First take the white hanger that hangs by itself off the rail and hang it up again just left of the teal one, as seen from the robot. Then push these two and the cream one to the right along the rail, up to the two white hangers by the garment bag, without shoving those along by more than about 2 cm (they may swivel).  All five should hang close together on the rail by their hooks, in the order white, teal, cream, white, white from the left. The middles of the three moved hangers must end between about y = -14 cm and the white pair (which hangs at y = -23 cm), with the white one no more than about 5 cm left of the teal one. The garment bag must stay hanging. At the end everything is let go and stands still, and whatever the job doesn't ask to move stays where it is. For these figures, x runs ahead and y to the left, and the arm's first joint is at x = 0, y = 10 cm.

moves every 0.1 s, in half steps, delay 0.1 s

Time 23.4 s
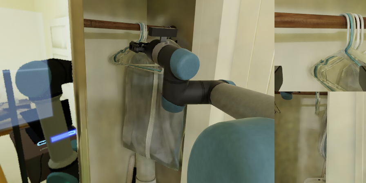C514 R505496433462479590592500539085

hold
hold
hold
hold
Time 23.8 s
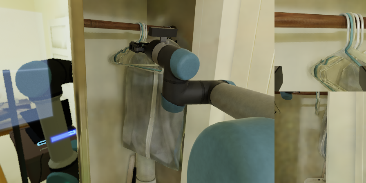C514 R505496433462479590592500539085

done
